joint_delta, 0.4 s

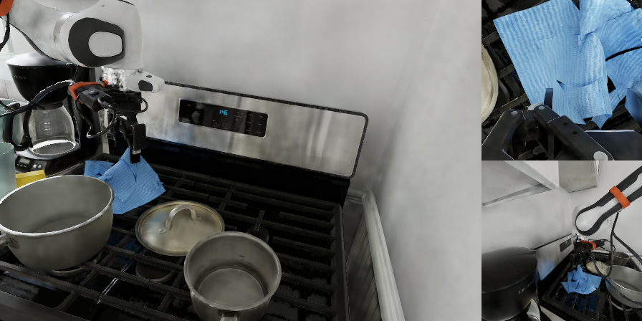R joints -4 24 -3 -101 0 124 13, 643 -74 128, -3 0 -100, 33 94 0, 74. Camera 124 -605 474, 83 35 -43, 43 -90 10

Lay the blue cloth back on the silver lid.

R502501500473500541507501
